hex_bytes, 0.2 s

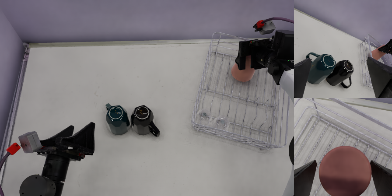R 372 803 563, -16 61 78, 98 0 21, 88. L -190 673 242, 13 -5 99, 77 -62 -13, 88. Camera 929, -1 90 44, 100 1 0

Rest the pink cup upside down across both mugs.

80C8018047FF8097FE002800800800800800800000
